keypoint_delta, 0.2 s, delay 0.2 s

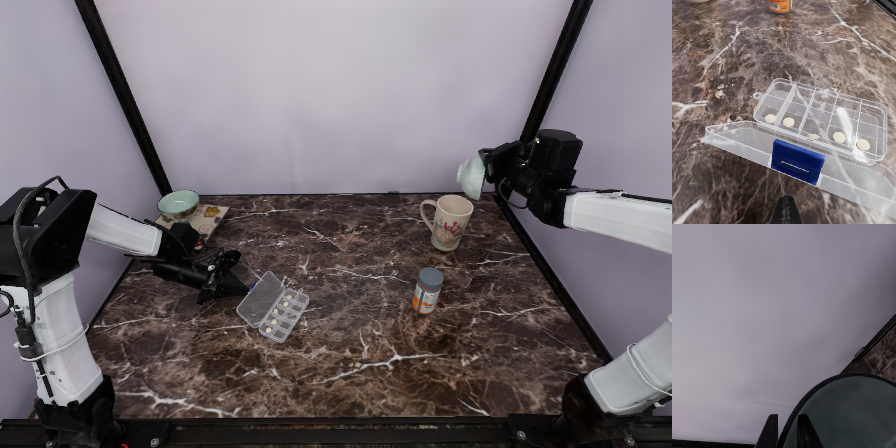R 338 363 665, -20 14 97, 36 93 -6, 13. L -220 608 473, 89 46 -4, -3 -2 -100, 0. Camera 655, -1 65 76, 100 1 0

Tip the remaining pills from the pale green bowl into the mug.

R502471495479573479482540480 L500500500500500500500500500
